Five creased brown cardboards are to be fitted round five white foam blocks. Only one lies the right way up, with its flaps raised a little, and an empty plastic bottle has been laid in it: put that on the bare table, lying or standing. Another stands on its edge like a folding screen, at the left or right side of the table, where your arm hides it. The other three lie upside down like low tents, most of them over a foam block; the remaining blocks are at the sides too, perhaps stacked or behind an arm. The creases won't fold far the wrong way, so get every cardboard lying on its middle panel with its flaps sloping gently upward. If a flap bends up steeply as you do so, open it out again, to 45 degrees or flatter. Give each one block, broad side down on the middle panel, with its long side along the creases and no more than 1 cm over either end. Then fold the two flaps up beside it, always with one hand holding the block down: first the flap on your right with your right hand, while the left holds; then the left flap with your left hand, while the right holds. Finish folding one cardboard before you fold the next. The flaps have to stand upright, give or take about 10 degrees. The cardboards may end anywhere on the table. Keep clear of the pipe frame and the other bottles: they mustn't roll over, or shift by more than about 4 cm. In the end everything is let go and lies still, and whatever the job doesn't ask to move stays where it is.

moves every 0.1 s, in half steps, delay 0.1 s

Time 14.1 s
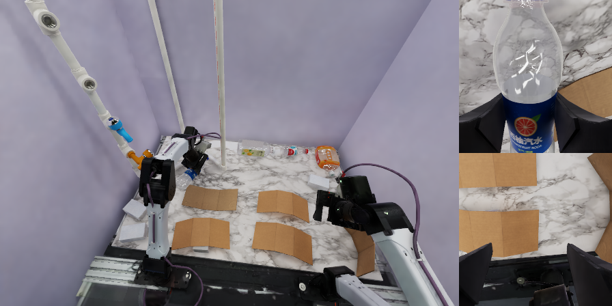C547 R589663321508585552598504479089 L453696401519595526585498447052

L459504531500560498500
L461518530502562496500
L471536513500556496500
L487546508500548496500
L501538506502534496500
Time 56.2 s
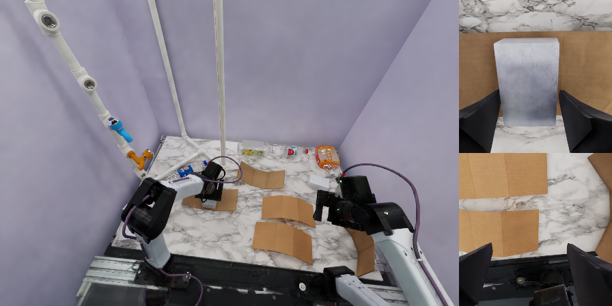C547 R589663321508585552598504479089 L476706367507589546599499486070

L500464496500500500508
L499440494
L503414490502502500500
L511390493508504499500
L532400480516514502500
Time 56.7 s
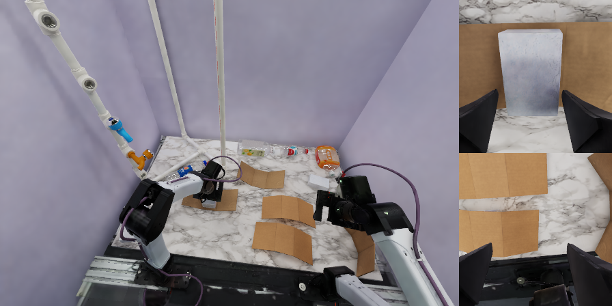C547 R589663321508585552598504479089 L475703366506590544599500486077

L546424461519524508500
L554454444524532515500
L553474438527536521500
L525488457520522518500
L528484467526522515500
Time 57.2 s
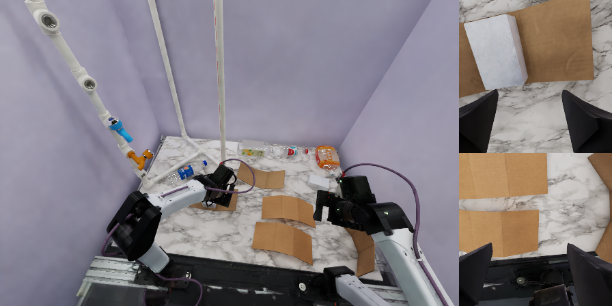C547 R589663321508585552598504479089 L487693356513585550594505466077

L539478471532524515500
L528478481529518511500
L543474471531524511495
L543474475533524510495
L530474483529518509500
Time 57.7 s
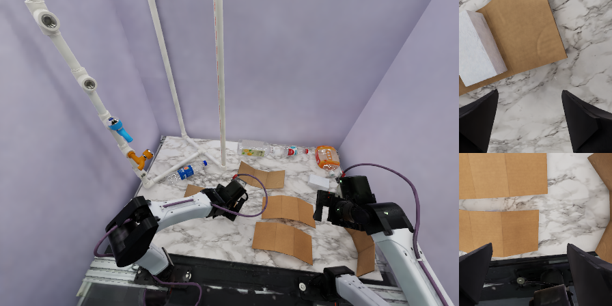C547 R589663321508585552598504479089 L495694347516581557585517451075

L543476471529524509500
L545474473533524510500
L534474482529518507500
L543476471531524509495
L543480473531524511495
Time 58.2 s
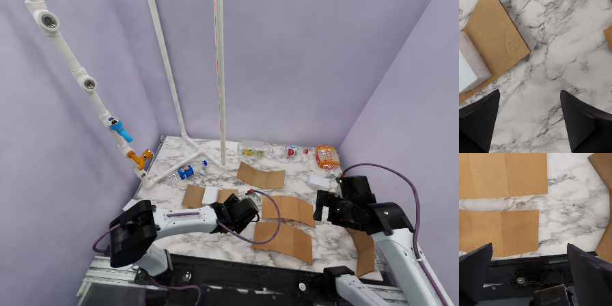C547 R589663321508585552598504479089 L505693338524574562572529437073

L532482480527516509500
L545484471529522511500
L545486471532524513500
L536486480527516511500
L545486469529522511494
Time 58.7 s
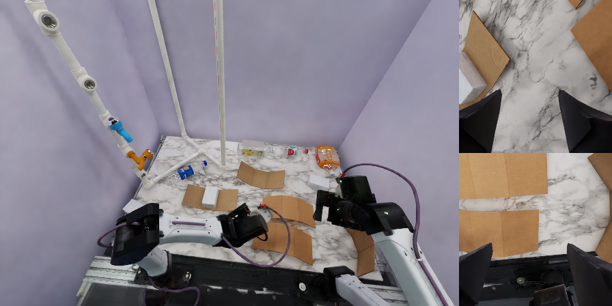C547 R589663321508585552598504479089 L513692330531568566558542430069

L549482470531524511494
L542478481527518507500
L553478470529524507500
L561472469531524507500
L552470478528518503500
